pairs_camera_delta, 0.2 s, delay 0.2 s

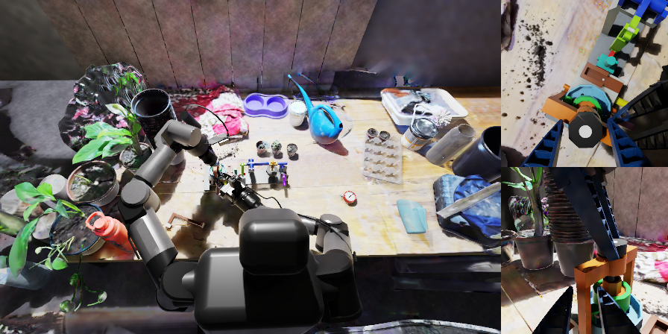R -150 37 1171, -74 -58 33, 67 -64 38, 25. L -157 -28 1155, 31 31 90, 51 75 -43, 44. Camera 1154, 1 -51 -86

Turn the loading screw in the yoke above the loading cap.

R: position x=+7 y=+7 z=-3 rotation rx=-0.1 ry=+0.0 rz=+0.0 grip=+1 | L: position x=+2 y=+1 z=-1 rotation rx=-0.1 ry=-9.9 rz=-17.2 grip=+1
